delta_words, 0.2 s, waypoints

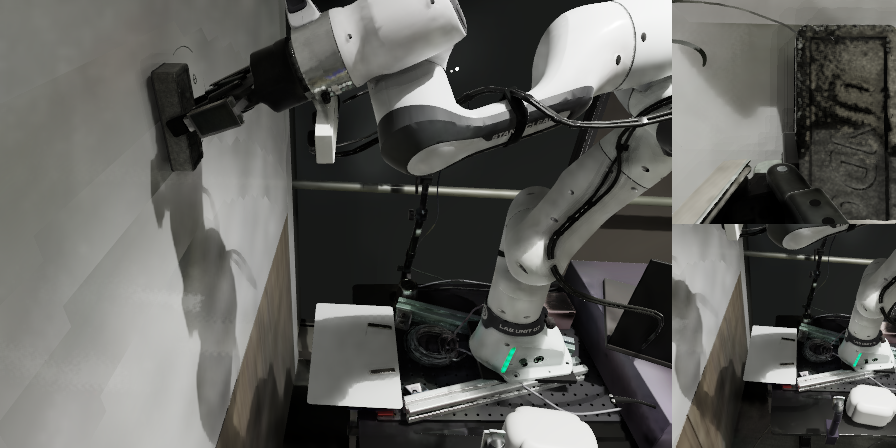R -190 211 550, -92 39 5, -4 2 -100, 50. Camera 893, 0 56 83, 100 0 0

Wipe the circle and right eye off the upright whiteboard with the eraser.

R left 2 down 14 away 10 tipnear 1 cw 2 tipleft 1 close 21
